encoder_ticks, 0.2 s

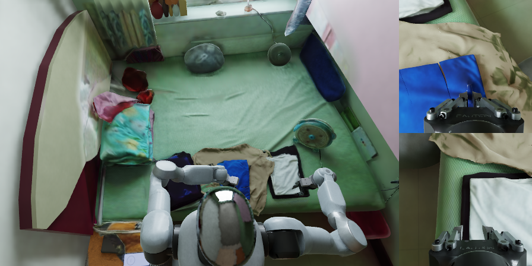R joints -61 29 16 66 -21 23 -67, 291 -551 75, -1 18 -98, 100 5 0, 38. L joints 1 -83 82 -71 -32 23 27, 310 -178 47, -14 -44 -89, -94 35 -3, 10. Camera -23 49 1462, 49 1 -87, -2 -100 -2
1352,2379,2233,2794,1814,2304,1290,38,2056,1105,2983,1236,1688,2311,2355,10

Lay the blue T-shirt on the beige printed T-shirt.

1357,2386,2229,2784,1807,2308,1295,37,2070,1105,2976,1240,1696,2319,2360,0
